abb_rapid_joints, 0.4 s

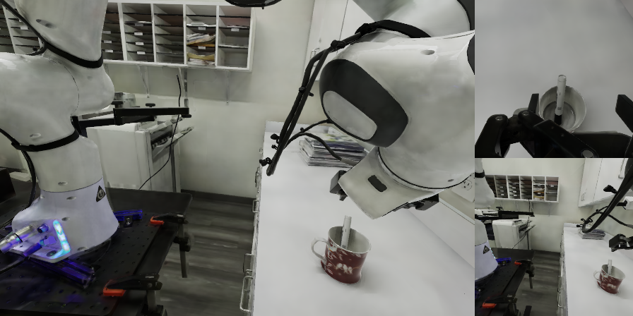R joints -8 23 -11 -112 61 119 51, 631 -33 213, 26 68 -69, 94 -34 2, 88. Camera 359 -413 424, 0 94 -34, 100 2 6
MoveAbsJ [-7.5,23.4,-10.6,-111.9,61.1,119.3,51.4], vmax, fine, tool0;
g_MoveTo 88.2;

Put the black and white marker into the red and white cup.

MoveAbsJ [-7.9,21.9,-10.6,-113.4,61.2,118.7,52.6], vmax, fine, tool0;
g_MoveTo 87.8;
